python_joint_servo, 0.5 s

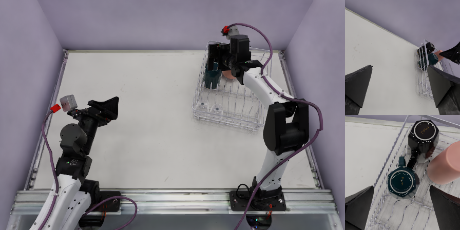R joints 12 108 87 -12 -2 5, 525 -183 193, 82 21 -54, 19 -98 -9, 88. L joints -9 31 18 15 -1 -39, 285 240 254, 99 -14 3, -13 -76 63, 88. Camera -165 16 968, 49 -1 -87, 0 -100 1
right.servo_j([0.207, 1.882, 1.524, -0.202, -0.036, 0.088])
right.gripper.move(0.088)
left.servo_j([-0.154, 0.544, 0.321, 0.257, -0.017, -0.685])
left.gripper.move(0.088)

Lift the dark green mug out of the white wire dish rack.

right.servo_j([0.224, 1.972, 1.637, -0.267, -0.006, 0.007])
